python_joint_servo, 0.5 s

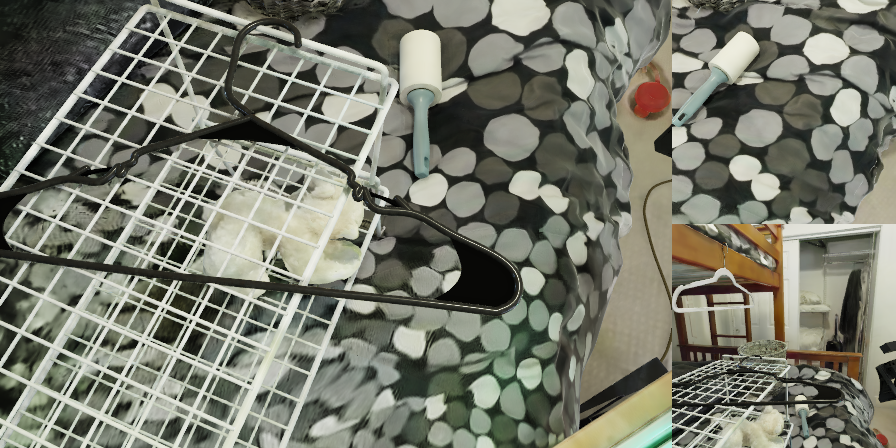R joints -1 73 70 -40 0 1, 341 -2 526, 73 0 -68, -2 -100 -2, 73. Camera 209 503 1074, 37 -20 -91, -48 -88 0
arm.servo_j([-0.011, 1.276, 1.223, -0.692, -0.003, 0.019])
arm.gripper.move(0.073)

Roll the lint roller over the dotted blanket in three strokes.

arm.servo_j([0.158, 1.468, 1.236, -0.480, 0.221, 0.232])
arm.gripper.move(0.074)
